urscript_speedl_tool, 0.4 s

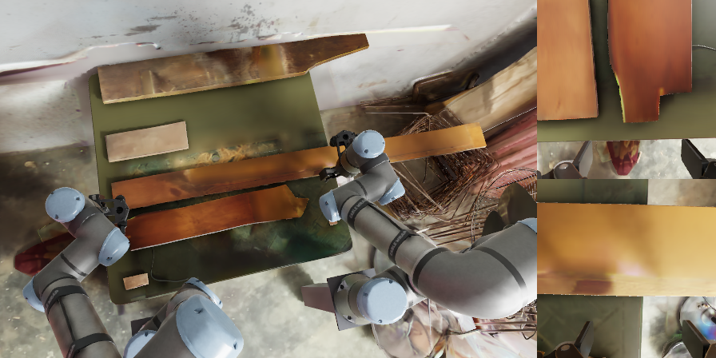R 357 1200 355, 0 100 -1, 97 0 22, 88. L -360 1150 172, -1 100 0, 18 1 -98, 88. Camera 1239, 10 96 27, 99 -10 0

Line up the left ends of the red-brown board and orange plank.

speedl(in_tool([0.002, -0.001, 0.000, 0.00, 0.00, -0.01]), a=5) # right
rq_move(0) # right
speedl(in_tool([0.000, 0.000, 0.000, 0.00, 0.00, 0.00]), a=5) # left
rq_move(1) # left
